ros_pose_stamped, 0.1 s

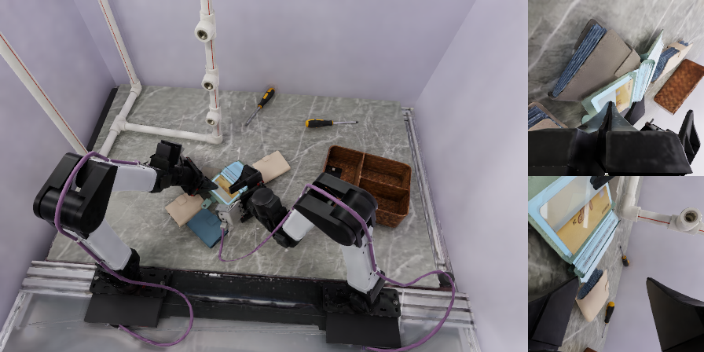R 317 22 63, 72 62 -33, 25 21 95, 88. L 305 131 37, 46 -51 -73, 49 -54 69, 0. Camera -180 -46 910, 52 2 -85, 7 -100 2
right_pose: {position: {x: 0.3169, y: 0.0223, z: 0.0629}, orientation: {x: 0.340, y: 0.740, z: 0.528, w: 0.241}}
right_gripper: {position: 0.0878}
left_pose: {position: {x: 0.3055, y: 0.1308, z: 0.0367}, orientation: {x: 0.868, y: 0.333, z: 0.130, w: 0.346}}
left_gripper: {position: 0.0000}

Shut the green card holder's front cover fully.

right_pose: {position: {x: 0.3216, y: 0.0352, z: 0.0484}, orientation: {x: 0.333, y: 0.757, z: 0.515, w: 0.227}}
right_gripper: {position: 0.0882}
left_pose: {position: {x: 0.2997, y: 0.1347, z: 0.0269}, orientation: {x: 0.873, y: 0.336, z: 0.121, w: 0.331}}
